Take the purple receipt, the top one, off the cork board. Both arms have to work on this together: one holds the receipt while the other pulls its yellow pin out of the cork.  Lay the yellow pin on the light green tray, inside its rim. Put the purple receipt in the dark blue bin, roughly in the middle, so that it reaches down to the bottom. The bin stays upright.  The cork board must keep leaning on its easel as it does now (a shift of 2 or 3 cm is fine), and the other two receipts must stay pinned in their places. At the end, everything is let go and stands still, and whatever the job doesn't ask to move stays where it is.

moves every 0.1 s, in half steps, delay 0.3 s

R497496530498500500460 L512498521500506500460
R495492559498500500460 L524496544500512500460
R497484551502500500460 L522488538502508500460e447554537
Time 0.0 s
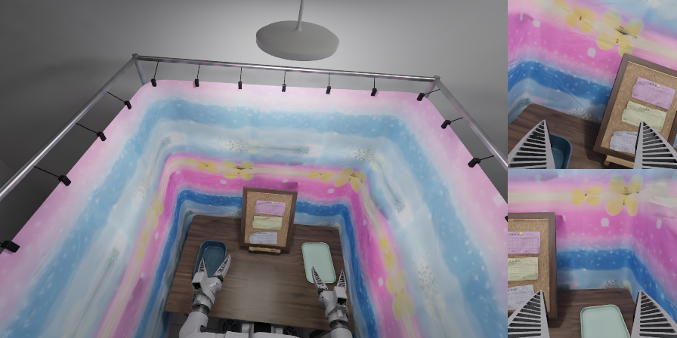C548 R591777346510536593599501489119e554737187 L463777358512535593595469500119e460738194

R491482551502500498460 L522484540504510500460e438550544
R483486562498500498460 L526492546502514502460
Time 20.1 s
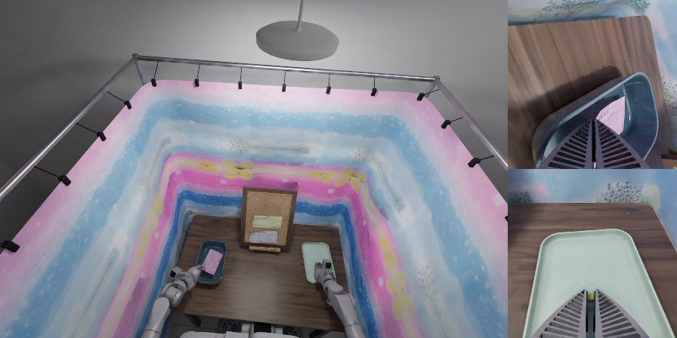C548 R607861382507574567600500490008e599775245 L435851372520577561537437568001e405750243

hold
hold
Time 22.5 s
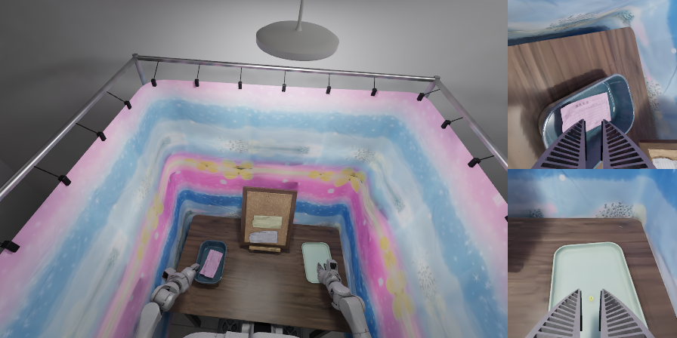C548 R606841374507575566600500490025e601772237 L432831364520577561536436568021e403740231

hold
hold
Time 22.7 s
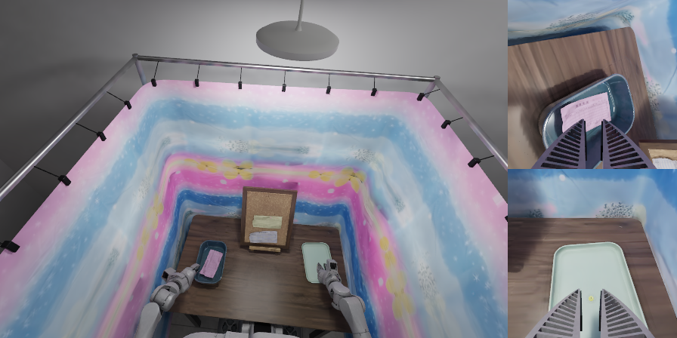C548 R606841374507575566600500490025e601772237 L432831364520577561536436568021e403740231

hold
hold
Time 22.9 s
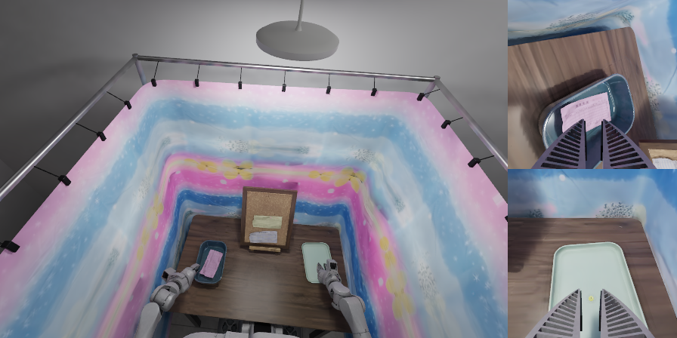C548 R606841374507575566600500490025e601772237 L432831364520577561536436568021e403740231

hold
hold
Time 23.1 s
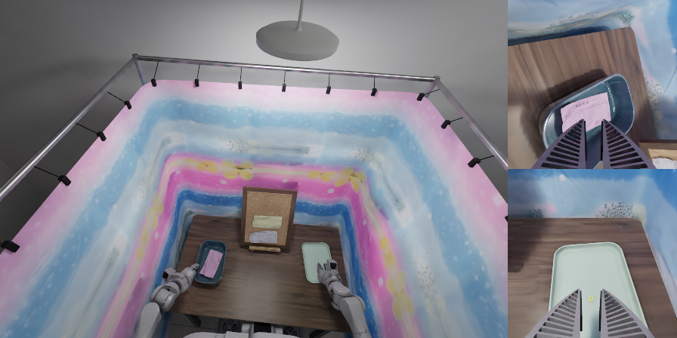C548 R606841374507575566600500490025e601772237 L432831364520577561536436568021e403740231

done
